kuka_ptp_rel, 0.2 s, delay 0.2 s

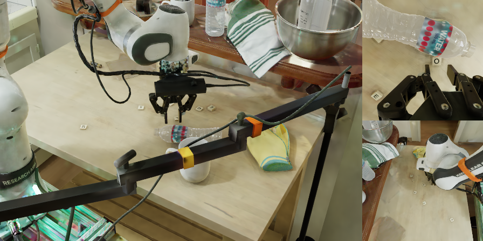R joints -15 8 -4 -144 2 152 -67, 440 -153 38, 0 1 -100, -71 70 1, 38. Camera -375 -796 811, 64 48 -60, 60 -80 0

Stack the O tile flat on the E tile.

PTP_REL {A1 -0.11, A2 0.95, A3 0.01, A4 -0.10, A5 0.20, A6 1.00, A7 -0.26}
GRIP(38.0)
